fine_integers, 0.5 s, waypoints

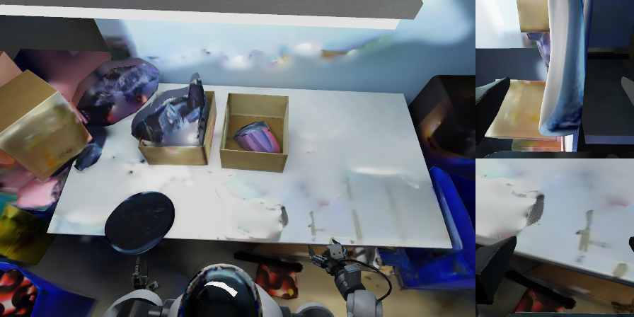R 293 -334 179, 77 22 -60, 27 -96 -1, 98. L 213 396 31, 99 14 0, 0 0 -100, 98. Camera 27 -26 1308, 48 3 -88, 6 -100 0
29288,-33402,17925,-26752,-3639,-13310,9840,21268,39559,3063,-12758,11039,-11063,9840

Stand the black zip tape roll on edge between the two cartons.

29288,-33402,17926,-26752,-3639,-13311,9840,29316,40902,3039,-12781,11018,-11054,9840
